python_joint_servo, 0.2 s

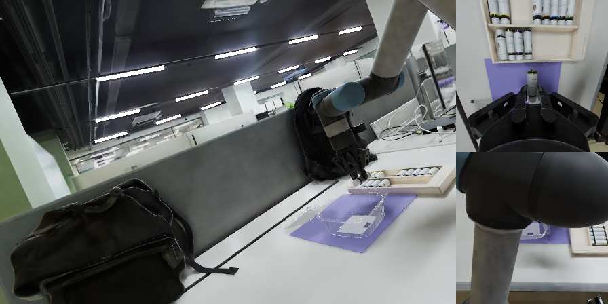R joints -207 -62 103 -124 -90 65, 562 -135 101, -12 5 -99, -99 2 12, 21. Camera 71 598 381, 86 -51 -5, -49 -79 -37
arm.servo_j([-3.609, -1.076, 1.797, -2.158, -1.576, 1.131])
arm.gripper.move(0.021)

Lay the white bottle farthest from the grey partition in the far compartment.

arm.servo_j([-3.777, -0.977, 1.705, -2.239, -1.553, 0.943])
arm.gripper.move(0.000)
